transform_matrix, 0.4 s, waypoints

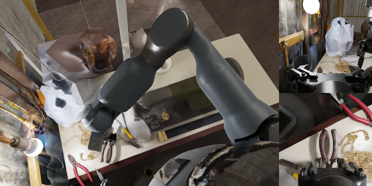R 342 74 37, -8 11 -99, 77 64 0, 39. L 292 221 112, 95 -11 -30, -12 -99 0, 103. Camera 142 62 939, 30 -27 -92, -67 -74 0
right matrix: -0.635 0.768 -0.083 0.342 0.761 0.640 0.106 0.074 0.134 0.004 -0.991 0.037; gripper: 0.039
left matrix: 0.298 -0.119 0.947 0.292 -0.036 -0.993 -0.113 0.221 0.954 -0.001 -0.300 0.112; gripper: 0.103

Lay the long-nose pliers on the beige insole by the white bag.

right matrix: -0.480 0.877 -0.035 0.474 0.875 0.481 0.057 -0.010 0.066 -0.003 -0.998 0.056; gripper: 0.000
